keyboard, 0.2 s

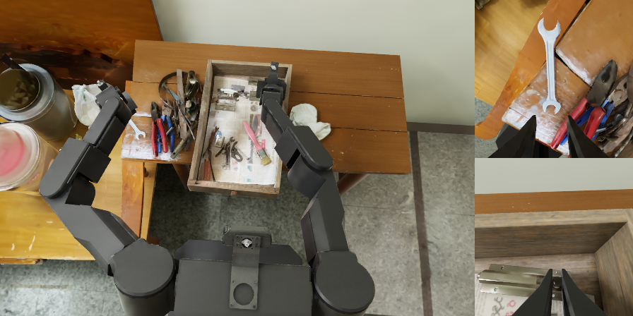R 143 1187 701, 9 60 79, 99 -1 -11, 9. L -362 1126 526, -1 99 14, 80 -7 59, 31. Camera 1231, 1 95 32, 100 -1 0

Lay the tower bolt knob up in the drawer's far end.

R> f8 s1 x9 L> d1 f28 w1 k3 j1
